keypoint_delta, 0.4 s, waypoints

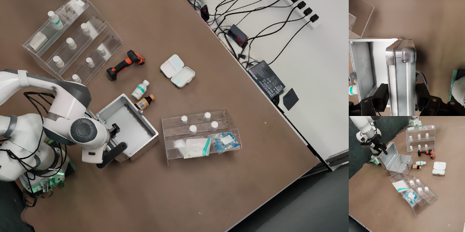R -259 1231 292, -2 99 16, -76 9 -64, 41. Camera 1493, 0 95 30, 100 0 0

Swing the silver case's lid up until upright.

R498502500471504476529497525
